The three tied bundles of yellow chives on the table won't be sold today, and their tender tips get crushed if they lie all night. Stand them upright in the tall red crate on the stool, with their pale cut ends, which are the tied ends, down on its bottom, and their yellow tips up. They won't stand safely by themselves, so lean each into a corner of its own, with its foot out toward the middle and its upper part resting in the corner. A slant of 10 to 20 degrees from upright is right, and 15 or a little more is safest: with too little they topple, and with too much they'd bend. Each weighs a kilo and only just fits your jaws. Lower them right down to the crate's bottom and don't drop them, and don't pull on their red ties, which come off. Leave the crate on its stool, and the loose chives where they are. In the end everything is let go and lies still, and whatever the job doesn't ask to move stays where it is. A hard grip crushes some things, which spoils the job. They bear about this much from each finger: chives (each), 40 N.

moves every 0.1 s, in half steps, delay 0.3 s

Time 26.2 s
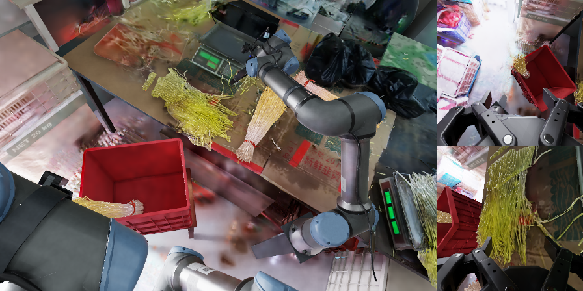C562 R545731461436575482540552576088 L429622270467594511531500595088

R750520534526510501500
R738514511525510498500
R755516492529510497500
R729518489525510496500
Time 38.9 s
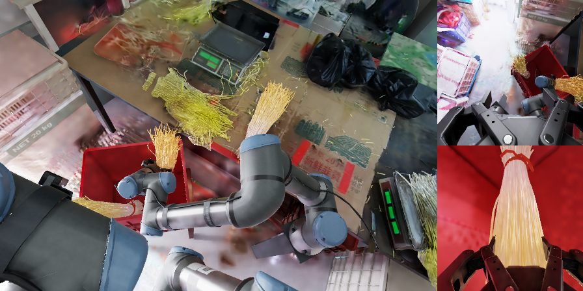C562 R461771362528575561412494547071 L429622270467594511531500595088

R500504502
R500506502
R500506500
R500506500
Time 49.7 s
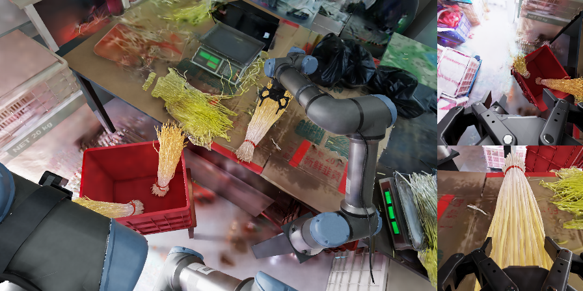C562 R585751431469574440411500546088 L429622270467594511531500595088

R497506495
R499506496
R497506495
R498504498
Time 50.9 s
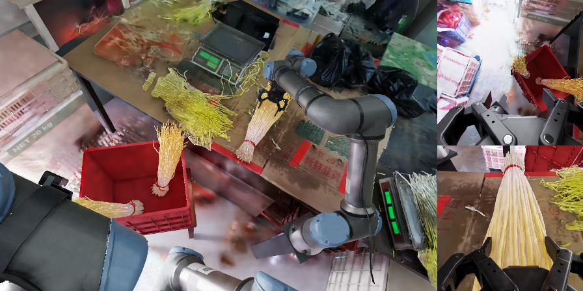C562 R584753429468573440412500547088 L429622270467594511531500595088

R497504495
R499506496
R497506495
R497504495
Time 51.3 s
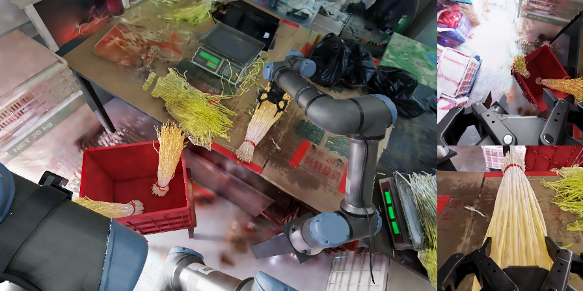C562 R583753429468573440412500547088 L429622270467594511531500595088

R497504495
R499504496
R499506496
R499504496
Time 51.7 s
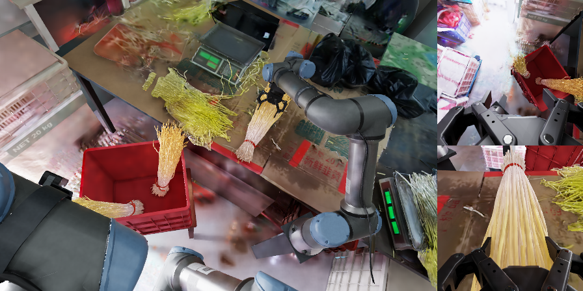C562 R583754428468573440412500547088 L429622270467594511531500595088

R497504495
R497504495
R497506495
R499506496
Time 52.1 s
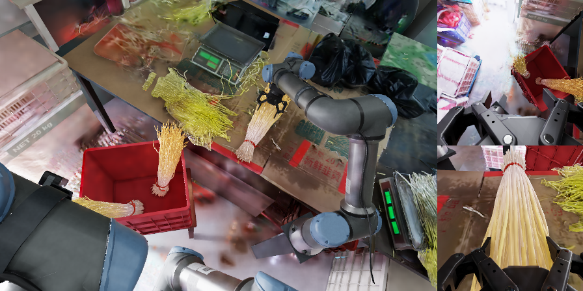C562 R583755428468573440412500547088 L429622270467594511531500595088

R499506496
R497504495
R497504495
R497504495
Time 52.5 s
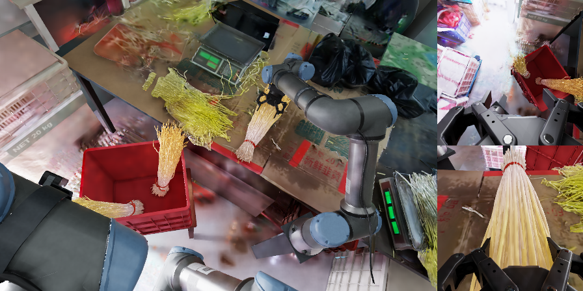C562 R583756427468573440412500547088 L429622270467594511531500595088

R499506496
R497504495
R497504495
R497504495
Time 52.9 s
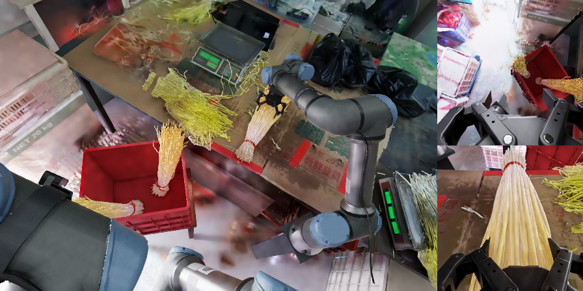C562 R582756426468573440412500547088 L429622270467594511531500595088

R499506496
R499506496
R499504496
R496504497
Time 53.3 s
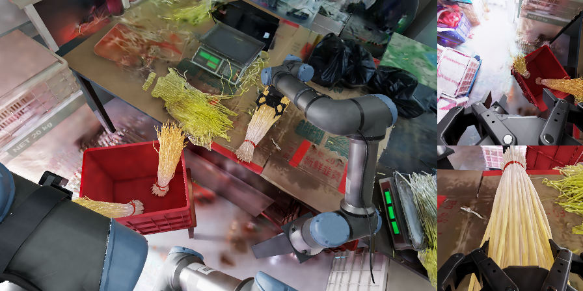C562 R582757426468573440412500547088 L429622270467594511531500595088

R496504497
R497506495
R499506496
R498502498
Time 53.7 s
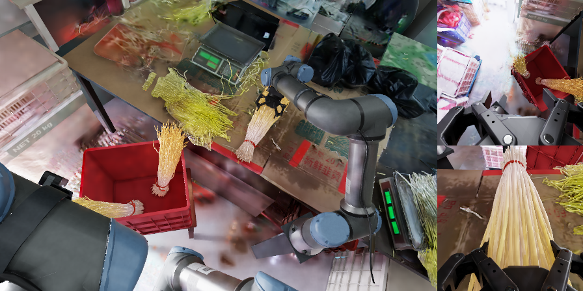C562 R581758425468573440412500547088 L429622270467594511531500595088

hold
hold
hold
R500502500
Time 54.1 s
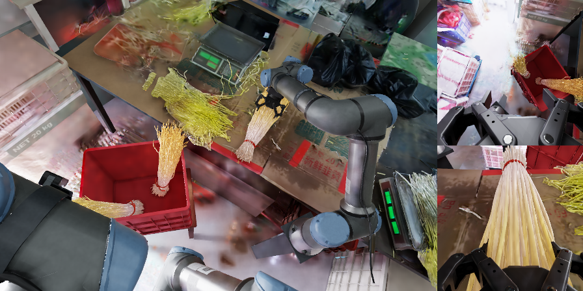C562 R581758425468573440412500547088 L429622270467594511531500595088

R500504500
R502502500500500500460
R502500500500500500460
R502482500500500500460
R500466500500500500460
R498428498500500500460
R497402495500500500460
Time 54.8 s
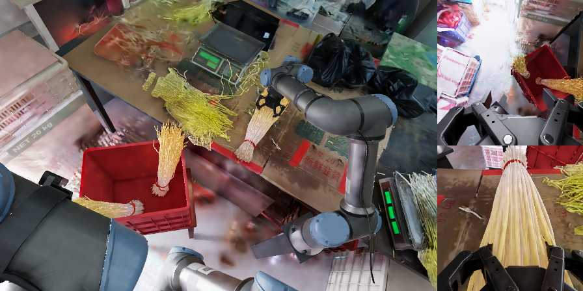C562 R581758425468573440412500547074 L429622270467594511531500595088

R487380483502502498460
R480376476504504499460
R468376462509510495490
R466382453510514492490
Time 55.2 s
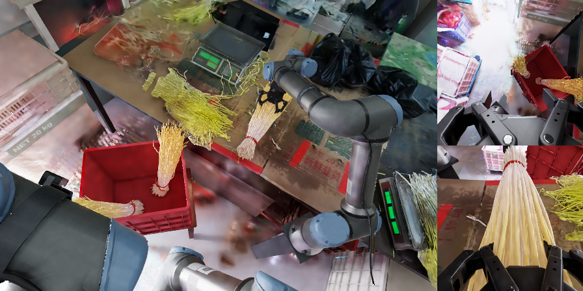C562 R581745424469573439412501547072 L429622270467594511531500595088

R458390440512520488490
R454394437515524486490
R448402428515526484490
R444406425515526482490
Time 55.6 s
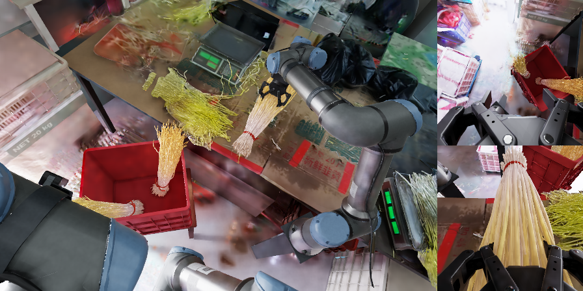C562 R576724417468577445415502553071 L429622270467594511531500595088

R443414421516526480490
R441416421516528480490
R440420416514528480490
R438422414512528478490
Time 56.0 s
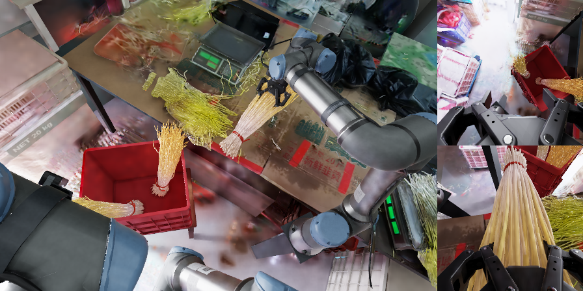C562 R566706404468585458425505566071 L429622270467594511531500595088

R438426414512528478490
R438426414512528476490
R438428414509522481490
R438426412507518485490
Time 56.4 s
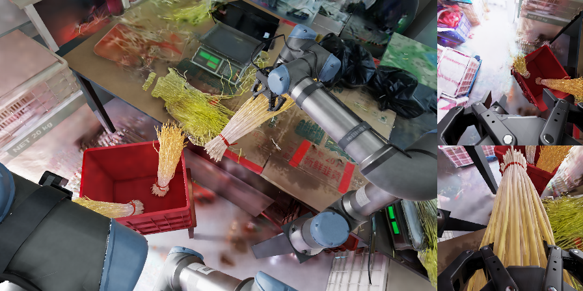C562 R555692389474592471438508578071 L429622270467594511531500595088

R436424414503508494490
R436424412
R459450444
R482478476
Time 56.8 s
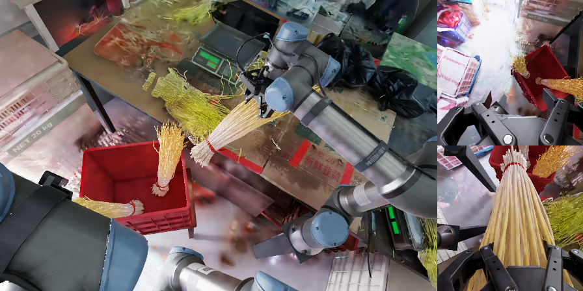C562 R544679373482596479450510586071 L429622270467594511531500595088

hold
hold
hold
hold
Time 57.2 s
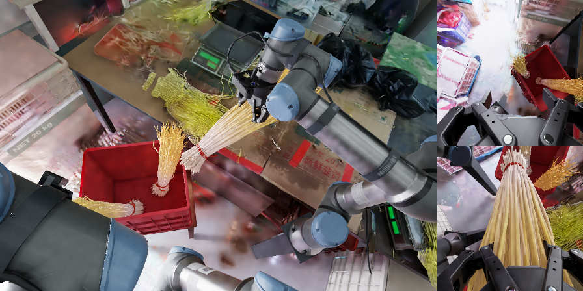C562 R537671364482596479451510586071 L429622270467594511531500595088

R490498500500502498490
R464492498497506491490
R426484493497512483490
R391478485496516475490
R363480472497520469490
R347484457500524465490
R339494443504524466490
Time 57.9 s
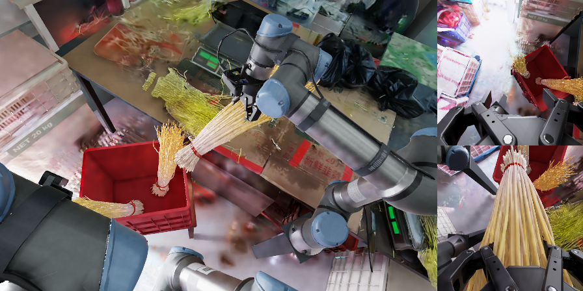C562 R529669364487597479456514589071 L429622270467594511531500595088

R344502430510524467490
R357510422511522470490
R380512422513520474490
R410514433510514479490
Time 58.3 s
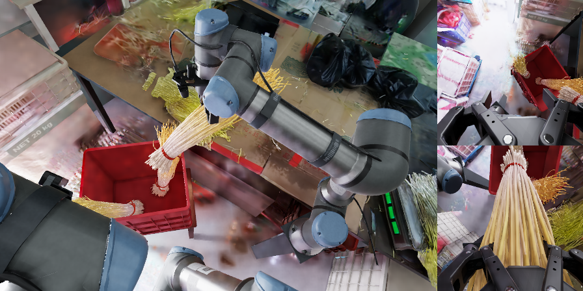C562 R502666356504598480472520594071 L429622270467594511531500595088

R445510454508508487490
R478506478503504494490
R495502493
R500502500
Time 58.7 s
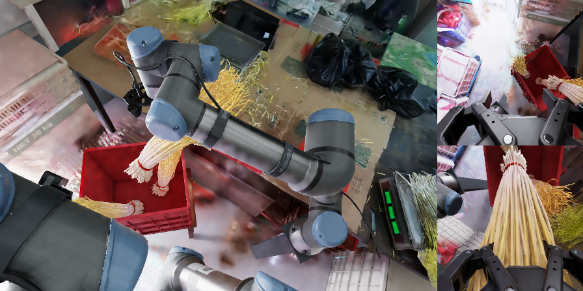C562 R482668344516598485485517597071 L429622270467594511531500595088

hold
hold
hold
hold
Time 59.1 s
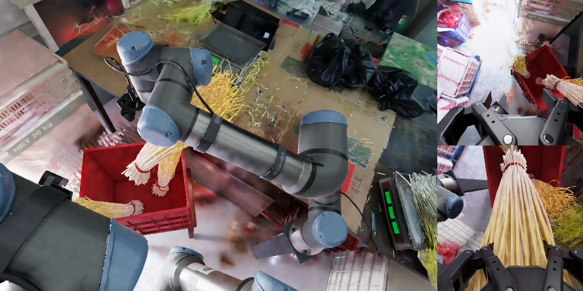C562 R479668341518597486487516598071 L429622270467594511531500595088

R490524496501502496490
R464584486498510487490
R435670468498522475490
R420750447498534463490
R429804429502540456490
R460708450501528470490
R481716444506528468490
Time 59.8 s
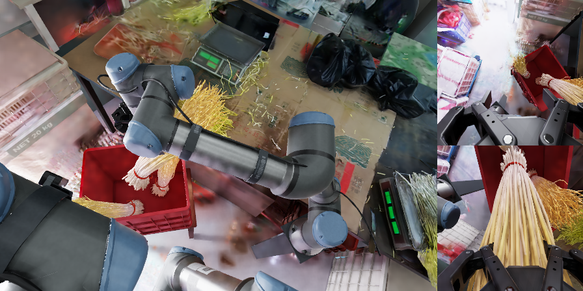C562 R472688338527595484498518598071 L429622270467594511531500595088

R501734437509530463490
R504706442508524467490
R519676449507520471490
R528648456508518477490
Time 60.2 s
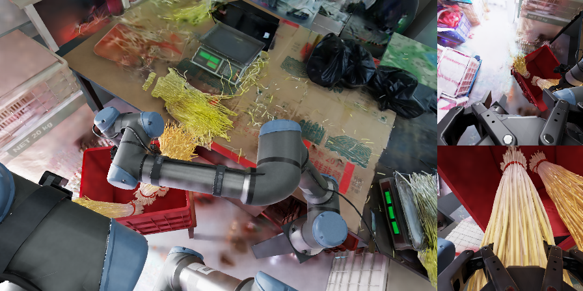C562 R464731328543588478521513597071 L429622270467594511531500595088

R532652455508518475490
R518566479504508489490
R503516494
hold
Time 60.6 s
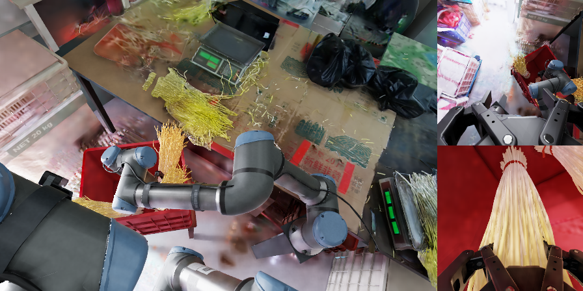C562 R468766318556579476536503593071 L429622270467594511531500595088

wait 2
R500502498
R500504498502500502490
R498506498
R498504498
R500500500
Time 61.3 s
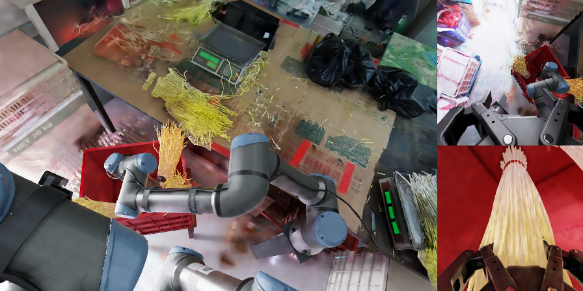C562 R469772317558578475538501592071 L429622270467594511531500595088

hold
hold
hold
hold
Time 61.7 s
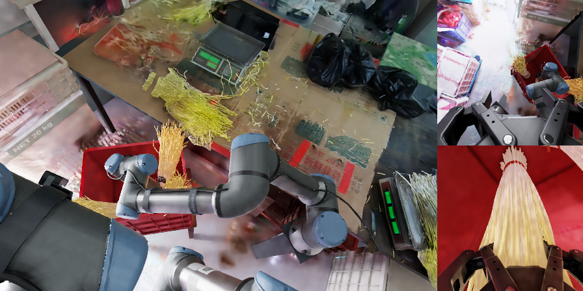C562 R469772316557578476538500592071 L429622270467594511531500595088

R509500495501500504490
R520502491505500509490
R517502493503500509517
R509502497501500504517
R500500502500500500517
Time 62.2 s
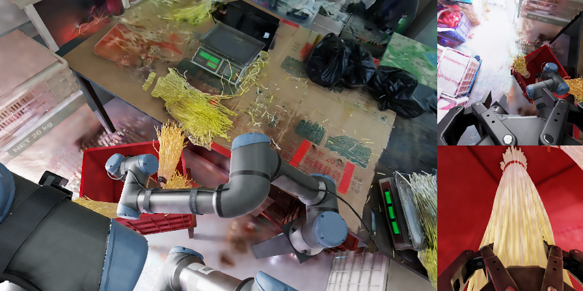C562 R470772316556579476538500592071 L429622270467594511531500595088

R500500500500500500511
hold
hold
hold
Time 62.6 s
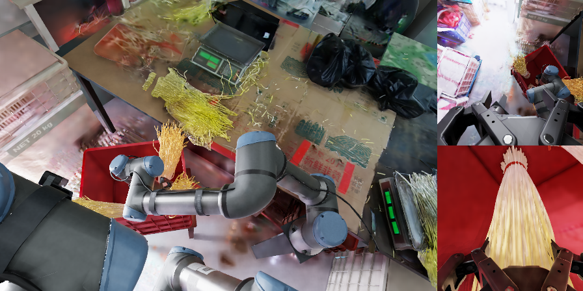C562 R472772315554581477538501592088 L429622270467594511531500595088

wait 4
R484476507
R467452515
R443418524
R436406529
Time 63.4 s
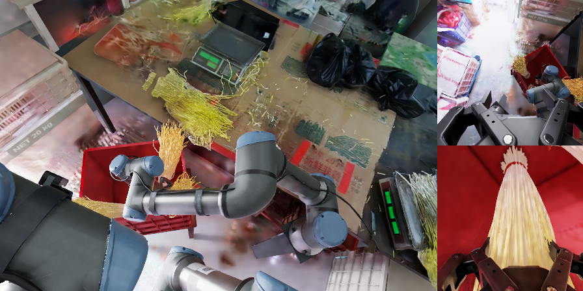C562 R472772315554581477538501592088 L429622270467594511531500595088

R432392531
R436392527
R447384523
R456380519
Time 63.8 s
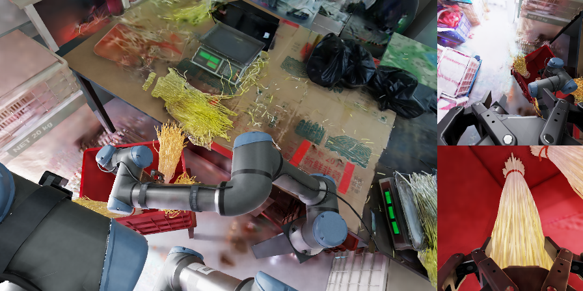C562 R462758319554581477538501592088 L429622270467594511531500595088

R471374513
R480378509
R493420505
R498466502
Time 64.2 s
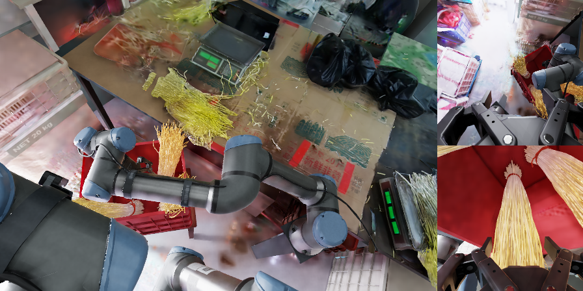C562 R453736323554581477538501592088 L429622270467594511531500595088

hold
hold
hold
hold
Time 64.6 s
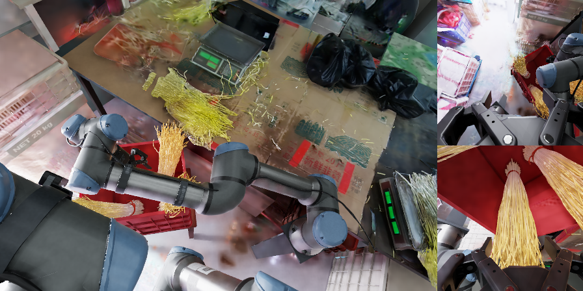C562 R451723324554581477538501592088 L429622270467594511531500595088

hold
hold
hold
hold
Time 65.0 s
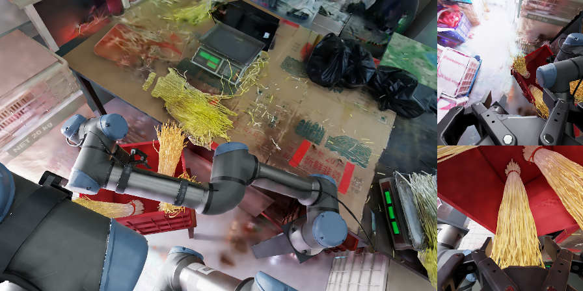C562 R451723324554581477538501592088 L429622270467594511531500595088

hold
hold
hold
hold
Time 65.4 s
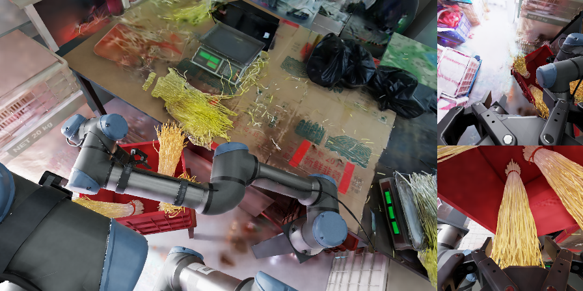C562 R451723324554581477538501592088 L429622270467594511531500595088

hold
hold
hold
hold
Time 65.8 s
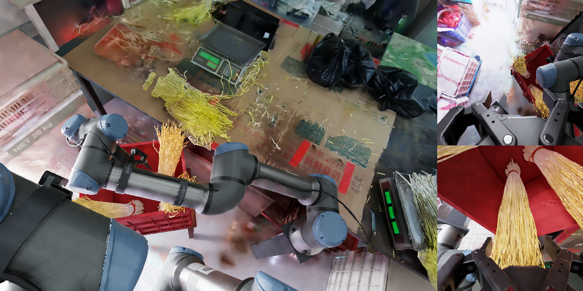C562 R451723324554581477538501592088 L429622270467594511531500595088

done
